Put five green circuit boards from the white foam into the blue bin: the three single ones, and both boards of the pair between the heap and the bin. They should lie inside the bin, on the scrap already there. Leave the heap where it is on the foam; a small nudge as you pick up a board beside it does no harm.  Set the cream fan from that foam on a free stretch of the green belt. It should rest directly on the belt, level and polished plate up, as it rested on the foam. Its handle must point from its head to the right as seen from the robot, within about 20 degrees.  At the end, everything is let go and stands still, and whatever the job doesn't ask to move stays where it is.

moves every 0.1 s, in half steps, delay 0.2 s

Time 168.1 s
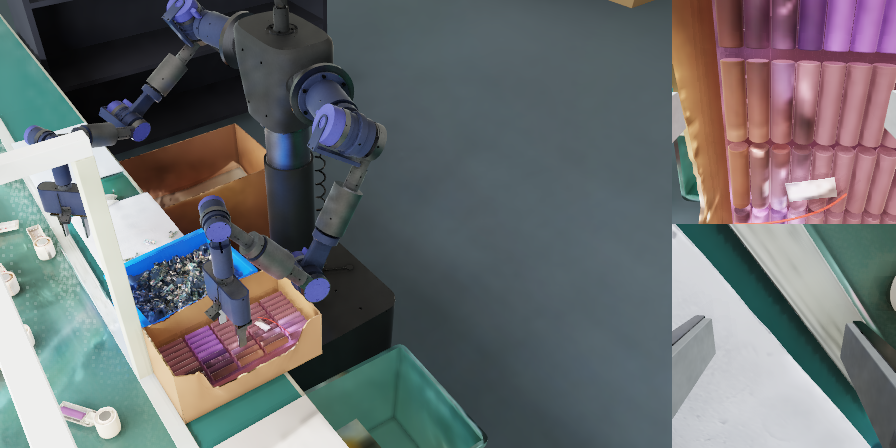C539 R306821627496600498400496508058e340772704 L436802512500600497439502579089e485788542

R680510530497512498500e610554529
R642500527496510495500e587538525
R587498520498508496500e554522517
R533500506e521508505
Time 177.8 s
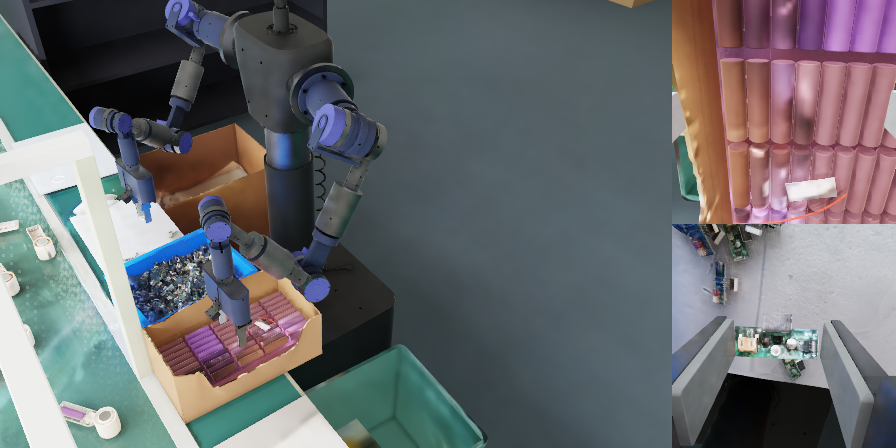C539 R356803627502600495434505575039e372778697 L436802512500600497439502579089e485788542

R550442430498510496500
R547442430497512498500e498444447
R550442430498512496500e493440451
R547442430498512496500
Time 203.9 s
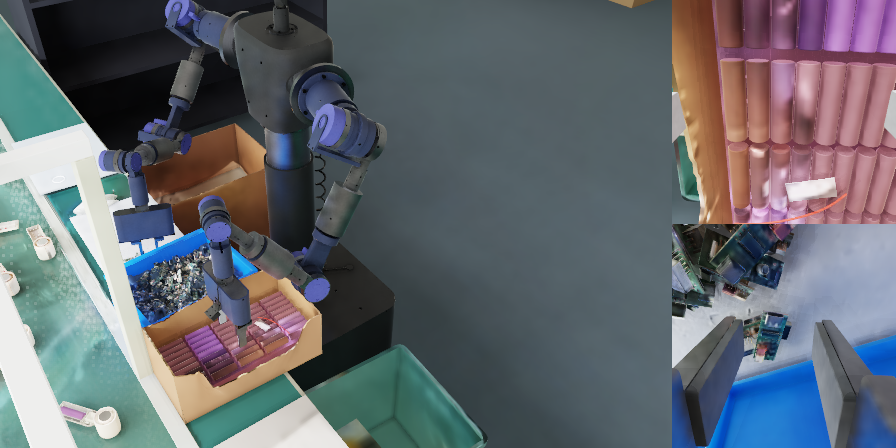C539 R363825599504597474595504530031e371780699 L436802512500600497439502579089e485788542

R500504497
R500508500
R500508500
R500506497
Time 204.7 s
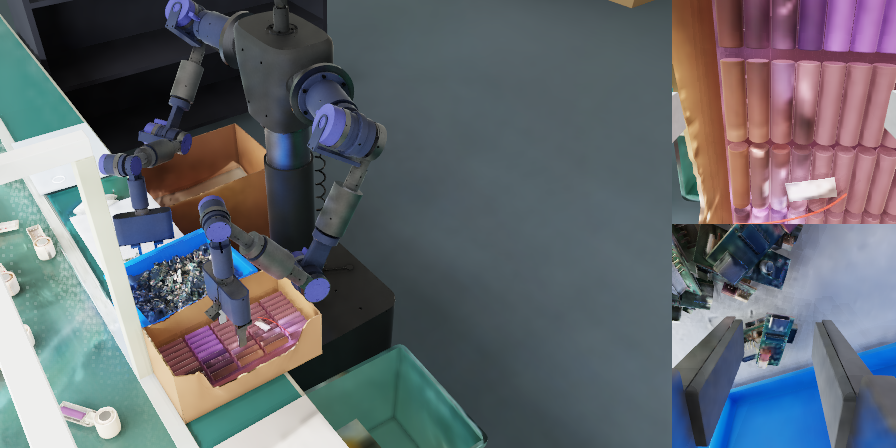C539 R363827597504596474596504529031e371780699 L436802512500600497439502579089e485788542

R500506500e489500502
R498506499
R501504498
R501504498
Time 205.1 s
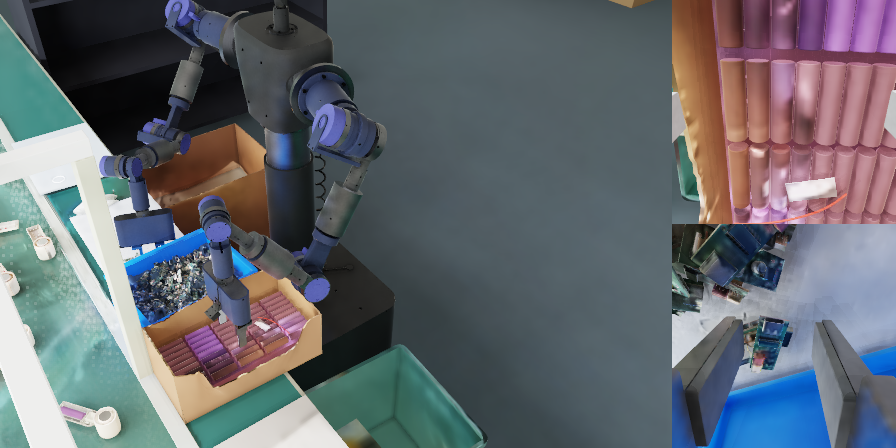C539 R364828597505596474595504530031e370780700 L436802512500600497439502579089e485788542

R500504500
R498504499
R500504497
R501504498
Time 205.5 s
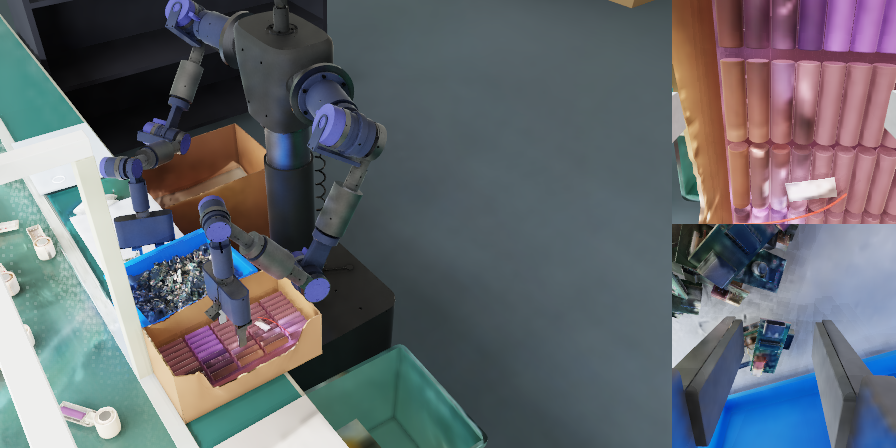C539 R363829597504596474596504529031e370780700 L436802512500600497439502579089e485788542

hold
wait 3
R500500500500500500495
R500500500500500500495
R500500500500500500491
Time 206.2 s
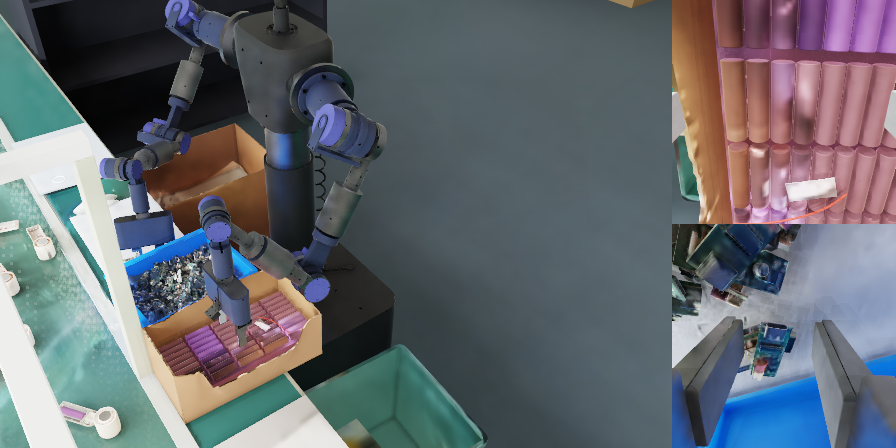C539 R363830597504596474596504529030e370780700 L436802512500600497439502579089e485788542

R500500500500500500491
R500500500500500500491
R499500502500500500491
R500500500500500500493
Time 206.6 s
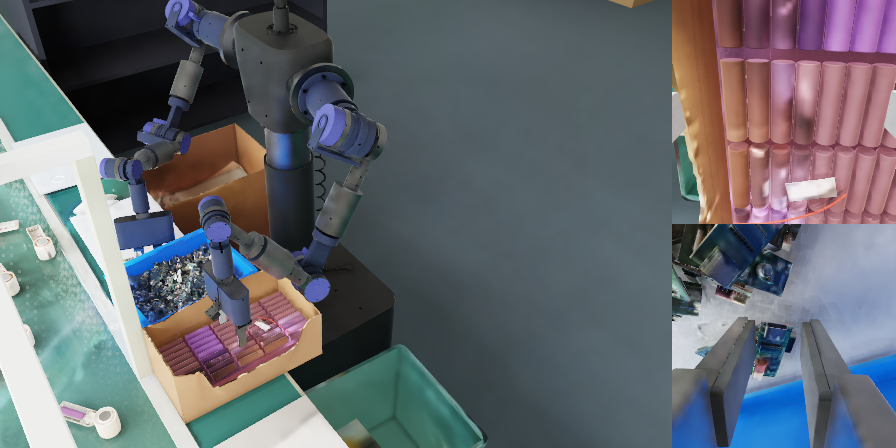C539 R363830597504596474596504529018e370780700 L436802512500600497439502579089e485788542

R501500498500500500494
R500500500500500500495
R499500502500500500495
R500500500500500500506
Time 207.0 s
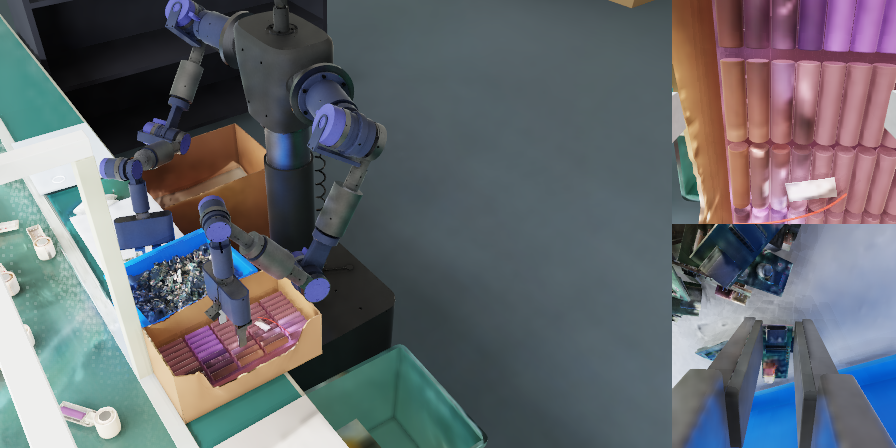C539 R363830597504596474596504529014e370780700 L436802512500600497439502579089e485788542

hold
hold
hold
R498488503
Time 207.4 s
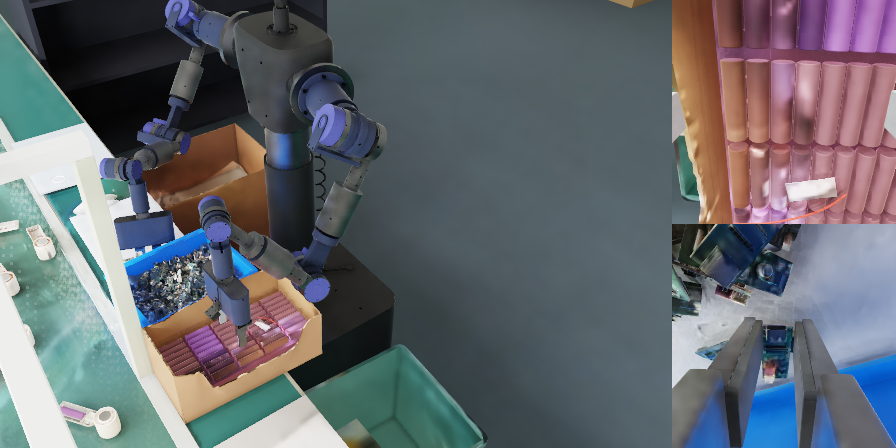C539 R363830597504596474596504529014e370780699 L436802512500600497439502579089e485788542

R494476505
R491458509
R487442511
R488420506500496500500
R492406501500494500500
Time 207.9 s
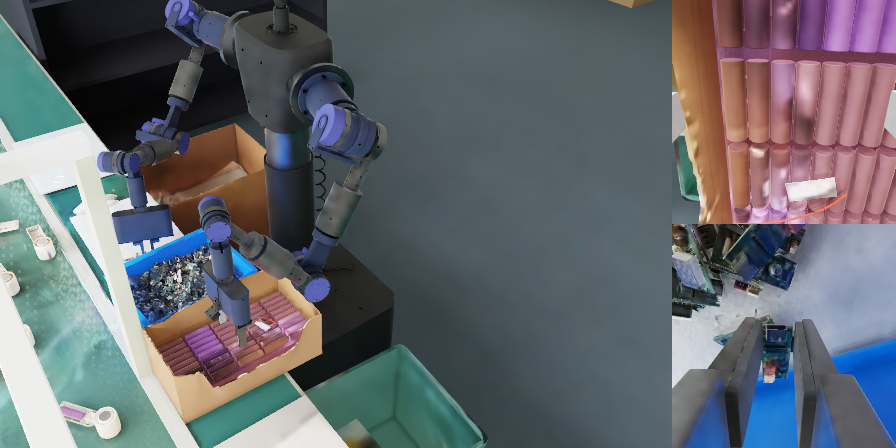C539 R362823598504596474595504530014e368779698 L436802512500600497439502579089e485788542

R497402490498494499500
R504402481500492497500
R513404468500492497500
R520410458498492499500
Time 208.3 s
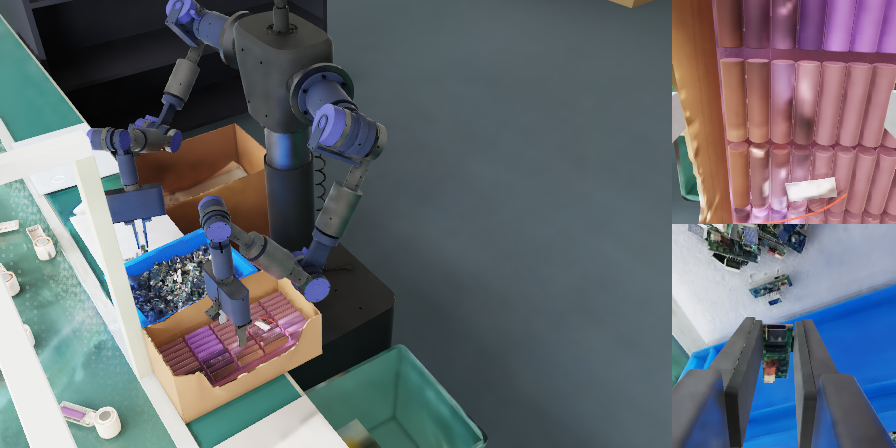C539 R360804598506596474594503533014e365772692 L436802512500600497439502579089e485788542

R528418446497492498500
R536426439500492497500
R535440444498492499500
R533452450498492499500
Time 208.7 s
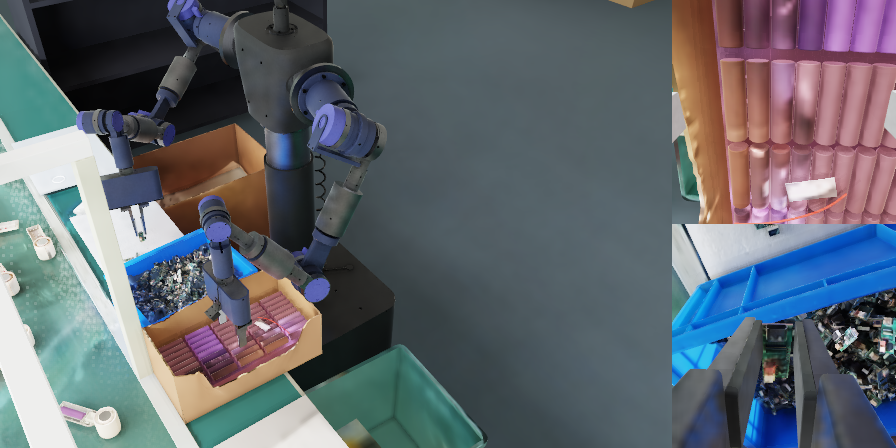C539 R365786588510596474592501538014e364760680 L436802512500600497439502579089e485788542

R518474471
R506492492
hold
hold
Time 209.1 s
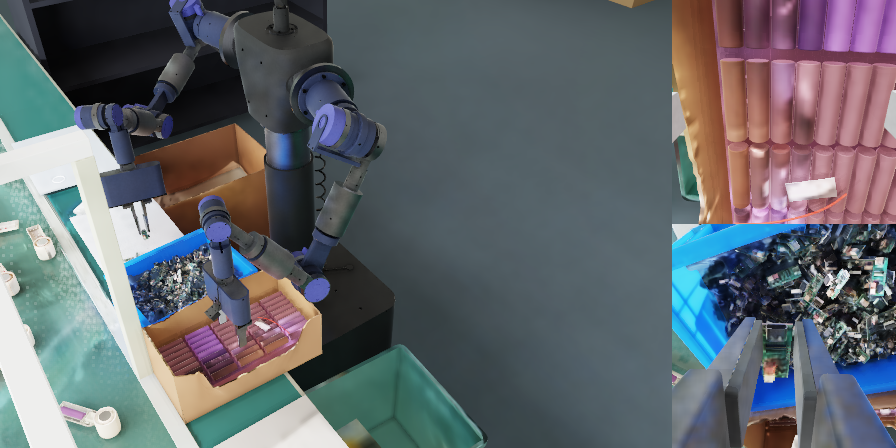C539 R371777580511596474591501542014e366749673 L436802512500600497439502579089e485788542

R501518491498498499500e502504501
R508562469500494497500e508506503
R516608453501490496500e513508502
R522632452499488494500e517512504
R522626466498490496500e517512504
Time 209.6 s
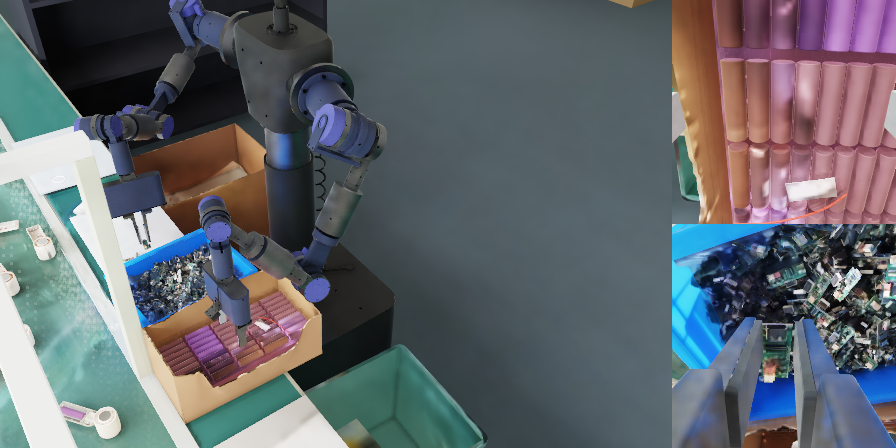C539 R372787575514596474589500545014e366750673 L436802512500600497439502579089e485788542

R514586483501494498500e510508503
R506536495e503500500
R501504498
hold
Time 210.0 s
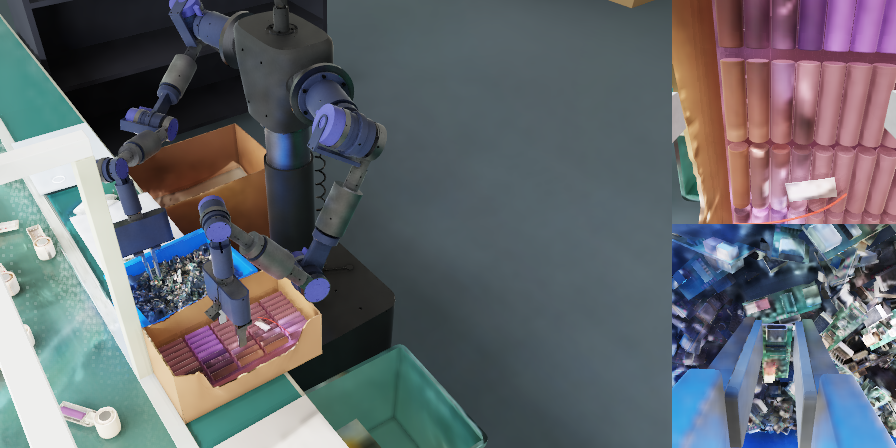C539 R375809570518595476586497551014e369752674 L436802512500600497439502579089e485788542

hold
hold
R500500500498500499514
R502500501500500500514
hold
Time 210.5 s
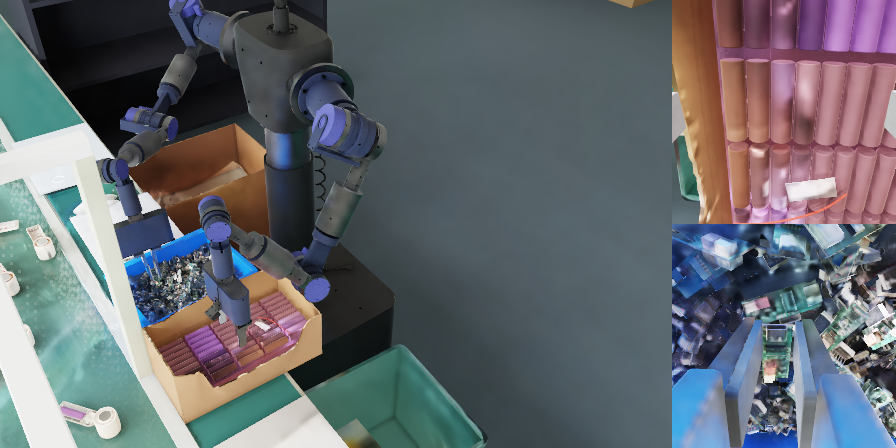C539 R375809569518595475586497551019e369752674 L436802512500600497439502579089e485788542

hold
hold
hold
R499488502
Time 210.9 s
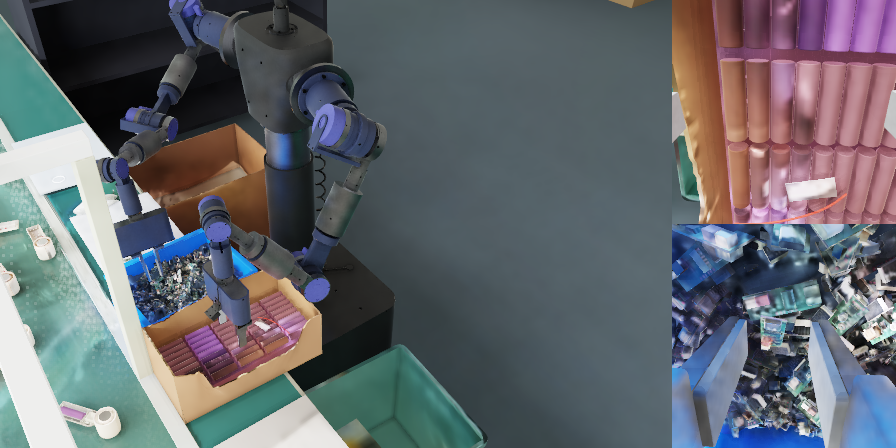C539 R375809569518595475586498551028e369752674 L436802512500600497439502579089e485788542

R499478502
R491464509502498504528
R484452518505496506528
R474442533505494506511
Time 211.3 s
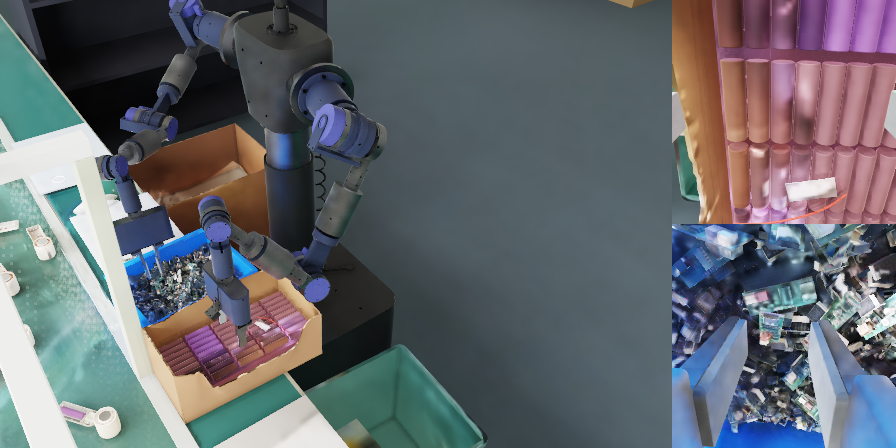C539 R375806570517595476586498552036e369751673 L436802512500600497439502579089e485788542

R466438545506494509500
R461442551506494509500
R459446554507494507500
R458450556507494507500e459500510
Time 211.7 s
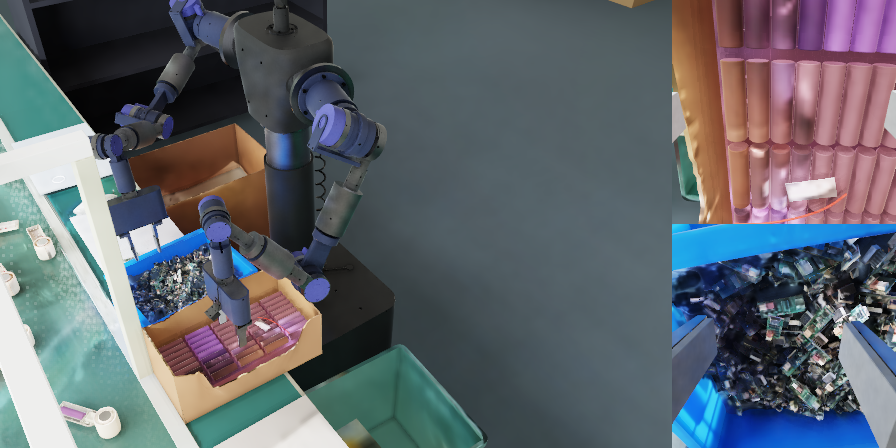C539 R370794578513597481583500555056e365750673 L436802512500600497439502579089e485788542

R458450556505494506500e457500512
R460458553505496506500
R466466545506496509500
R481482523504496505500
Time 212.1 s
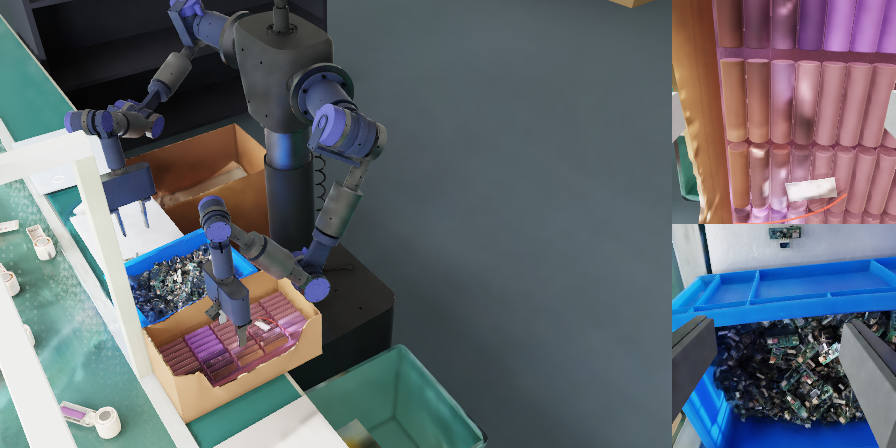C539 R361783590509599486581501559056e358749675 L436802512500600497439502579089e485788542

R495496504
hold
hold
R502526494502500501500e506506502
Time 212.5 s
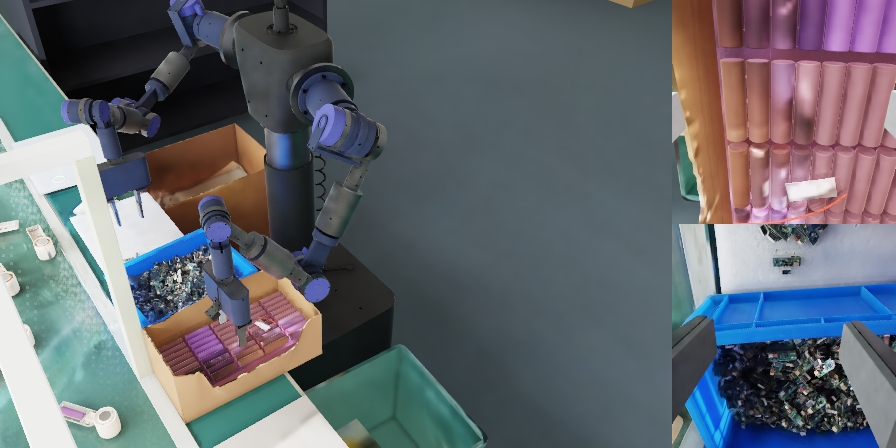C539 R358779594506599488580503560056e355750676 L436802512500600497439502579089e485788542

R504590483507498505500e516524509
R508658481509494509500e528540515
R510696493511490513500e535552523
R508682506512490511500e535544520
R505620511507494507500e522528513
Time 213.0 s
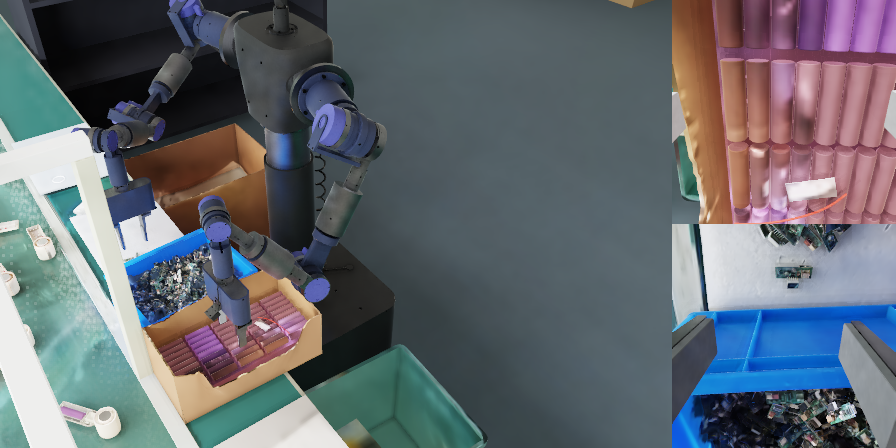C539 R358803591501600492578504563056e359754677 L436802512500600497439502579089e485788542

R503548507e508512506
R502508501
hold
hold
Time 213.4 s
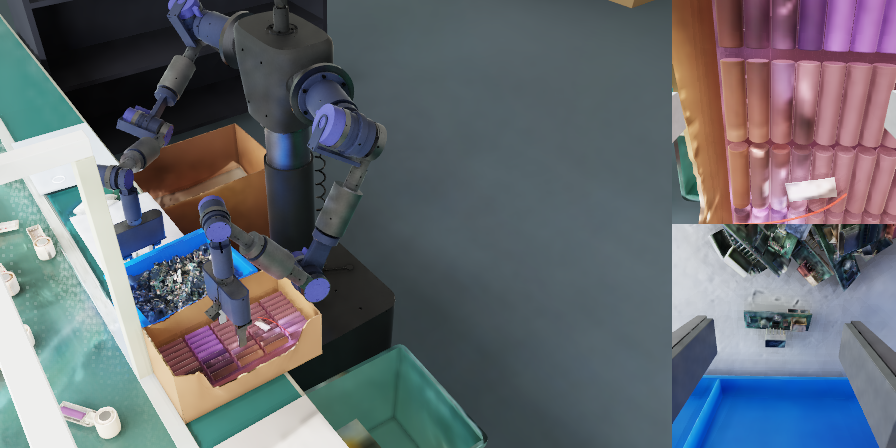C539 R359824593497600497575504566056e363760680 L436802512500600497439502579089e485788542

hold
R501506498
R501512498501498498500
R500514500
R500516500
R500516500
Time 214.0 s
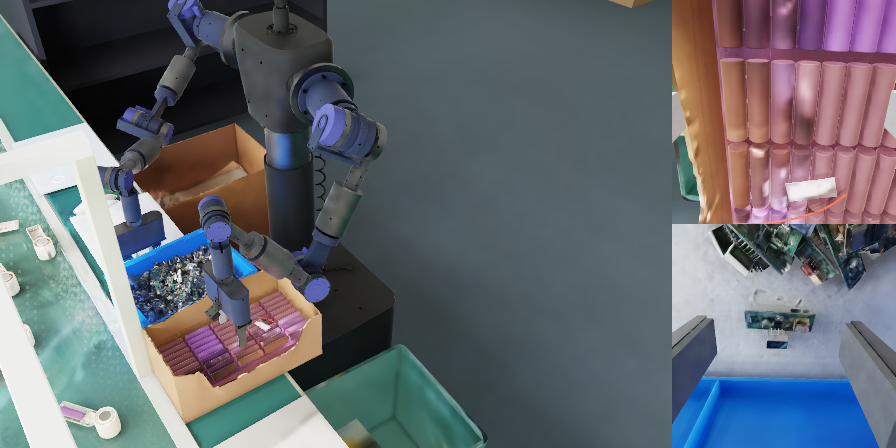C539 R359826592497600497575504567056e363760680 L436802512500600497439502579089e485788542

R500514500
R500512500
R500510500
R500510500
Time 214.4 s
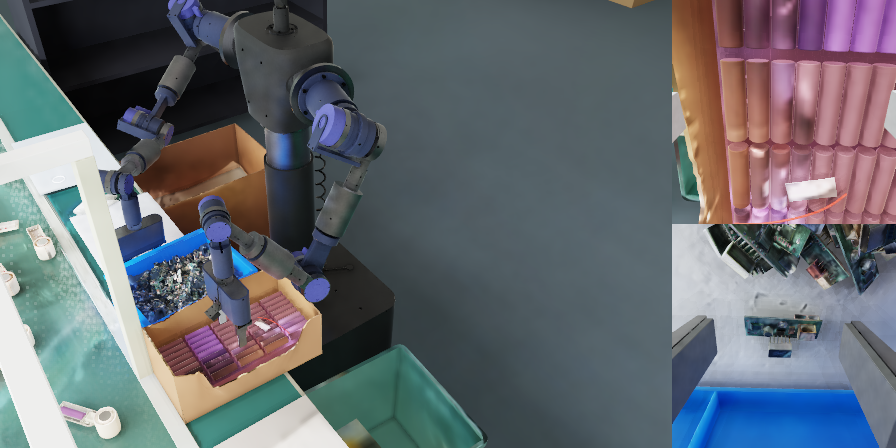C539 R359828592497600497575504567056e363760680 L436802512500600497439502579089e485788542

R500510500
R500508500
R500508500
R500508500
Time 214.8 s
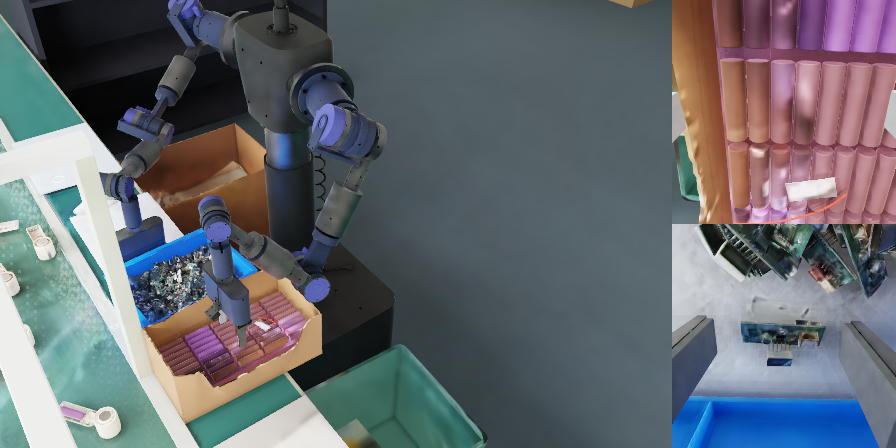C539 R359830592497600497575504567056e364761680 L436802512500600497439502579089e485788542

R502506501
R500504500
R500500500
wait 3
R500502500500500500495
R500502500500500500495
R500500500500500500491
